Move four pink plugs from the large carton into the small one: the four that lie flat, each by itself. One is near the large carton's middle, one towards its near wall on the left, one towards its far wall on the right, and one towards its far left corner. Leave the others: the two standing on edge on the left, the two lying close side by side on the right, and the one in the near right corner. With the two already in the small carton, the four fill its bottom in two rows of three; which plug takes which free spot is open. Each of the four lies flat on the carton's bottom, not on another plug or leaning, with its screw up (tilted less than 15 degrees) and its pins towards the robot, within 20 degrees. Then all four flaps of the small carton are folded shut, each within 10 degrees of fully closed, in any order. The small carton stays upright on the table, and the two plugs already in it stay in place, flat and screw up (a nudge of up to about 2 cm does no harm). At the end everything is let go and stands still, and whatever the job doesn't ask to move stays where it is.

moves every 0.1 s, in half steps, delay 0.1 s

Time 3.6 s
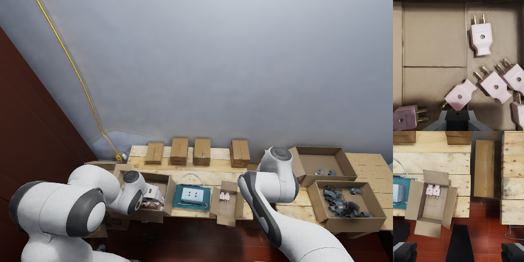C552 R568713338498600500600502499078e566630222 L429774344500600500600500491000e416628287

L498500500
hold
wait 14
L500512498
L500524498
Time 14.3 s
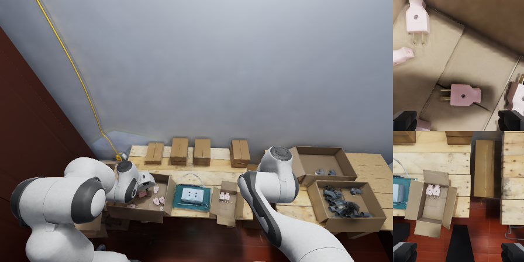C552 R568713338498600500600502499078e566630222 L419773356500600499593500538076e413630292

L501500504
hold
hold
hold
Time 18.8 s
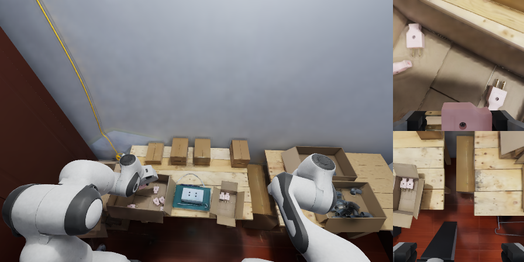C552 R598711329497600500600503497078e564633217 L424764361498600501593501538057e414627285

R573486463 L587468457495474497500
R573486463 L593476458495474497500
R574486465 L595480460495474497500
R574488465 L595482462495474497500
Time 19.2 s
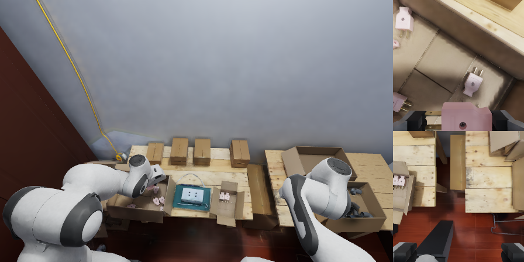C552 R608710325497600501600503497078e563633216 L437761358499600502588500548057e417626282

R558490471 L570482469496480499500
R558492471 L571482473496480499500
R563492473496496499500 L575484477496478499500
R570494469496496499500 L586484477496476499500
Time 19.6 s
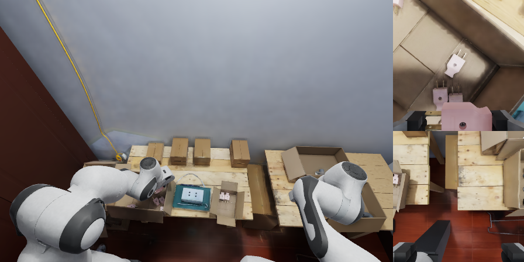C552 R616709321497600502600503497078e563633216 L449761355499600502582499557057e419626281

R561496475496496499500 L572488479496482499500
R544500481494496499500 L576492479494482499500
R527502490494496499500 L578496480494480499500
R517504493493496497500 L588500479494476501500
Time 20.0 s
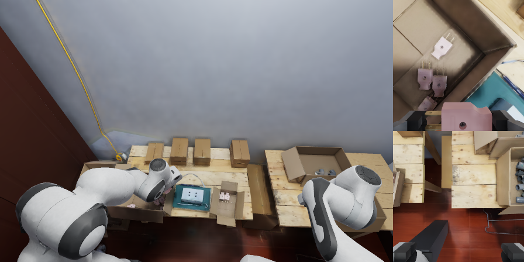C552 R623707319497600503600503497078e563634216 L461759353500600503576498565057e422626280

R515504494493496497500 L572502483492482501500
R515504494493496497500 L574502483492482501500
R515502494493496497500 L577502485494482503500
R514502496494496499500 L585500485494478503500
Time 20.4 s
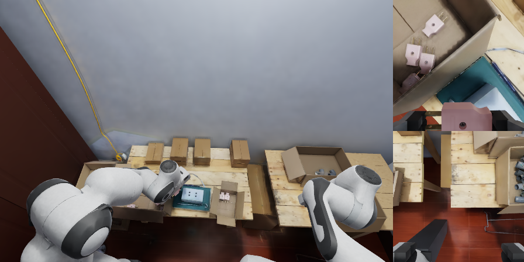C552 R623708318498600502600502498078e563633216 L473759351501600502568498573057e425627282

R510502497 L571500486494484503500
R506502499 L575500485494484503500
L577500485494482503500
L587500485494478503500
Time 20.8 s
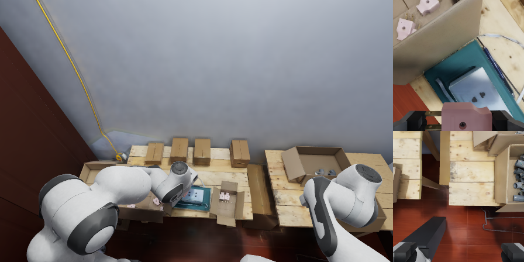C552 R625708318498600500600502499078e564632218 L484759349501600502560498580057e428629285

L571500486494484503500
L575500485494484503500
L577500487494482503500
L587498485495480505500
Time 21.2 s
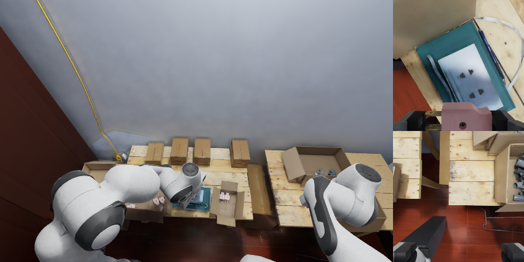C552 R625708318498600500600502499078e564632218 L496759347502600502552498586057e432631288

L571498488497484505500
L575498487497484505500
L577498489497482505500
L585496487497478505500
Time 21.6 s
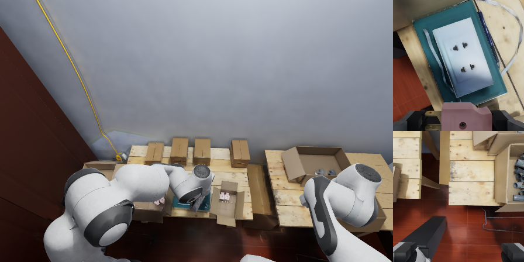C552 R625708318498600500600502499078e564632218 L508760346501600502543498590057e436633291

L570496492497484505500
L574496491497484505500
L575496491497482505500
L586496491497478505500
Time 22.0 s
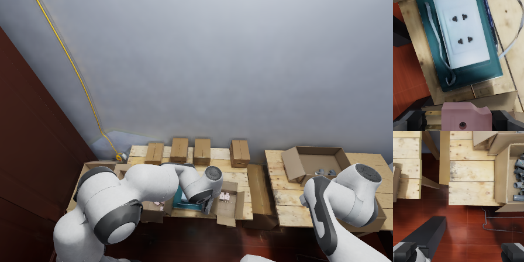C552 R625708318498600500600502499078e564632218 L520760344501600501533498594057e441636294

L570496492497484505500
L572502491497484505500
L568506494497484505500
L566508494497482505500
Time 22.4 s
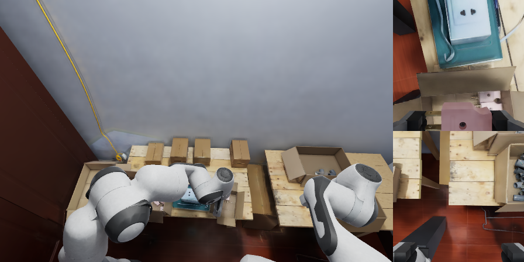C552 R625708318498600500600502499078e564632218 L531760342501600501524499597057e447640296

L552504496499486504500
L534512497499492504500
L518518499
L506520499
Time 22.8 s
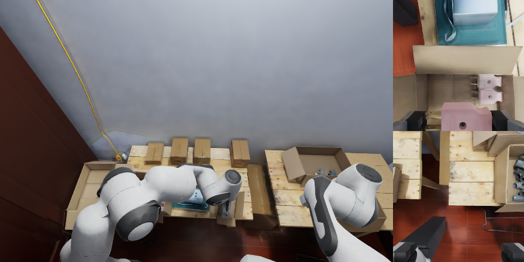C552 R625708318498600500600502499078e564632218 L538763341501600501517499599057e452644298

L504518499
L506512499
L508508499
L510506499
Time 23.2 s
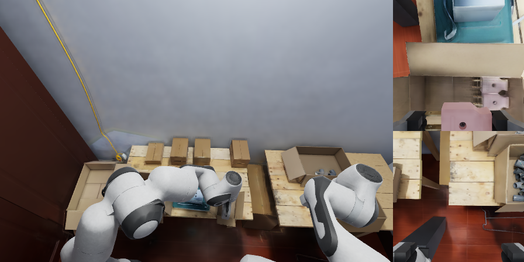C552 R625708318498600500600502499078e564632218 L538768341499600500516500599057e454647299

L510506499
L510504499
L510500499
L508494499
